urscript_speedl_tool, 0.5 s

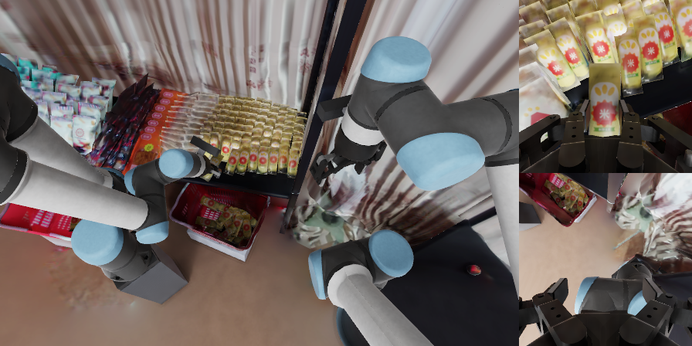R 185 521 294, 1 100 -3, 94 0 33, 85. L -155 863 519, 17 86 49, 87 10 -49, 32. Camera 1397, 2 87 50, 100 -2 0

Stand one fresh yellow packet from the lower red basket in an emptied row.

speedl(in_tool([0.000, 0.000, 0.000, 0.00, 0.00, 0.00]), a=5) # right
rq_move(0) # right
speedl(in_tool([0.023, -0.010, -0.002, 0.00, 0.07, -0.03]), a=5) # left
rq_move(160) # left
